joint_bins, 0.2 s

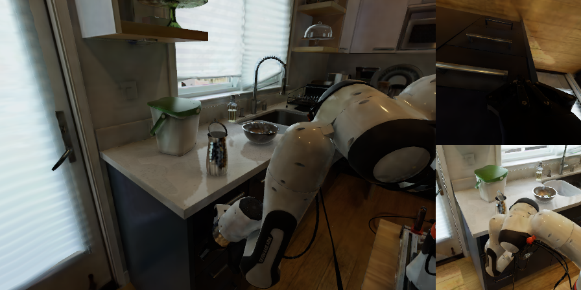R joints 51 59 -20 -117 18 200 18, 592 253 -229, 54 -1 -84, -11 99 -8, 0. Camera 167 664 419, 62 -69 -37, -74 -67 1

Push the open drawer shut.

129 129 127 128 130 127 127 1
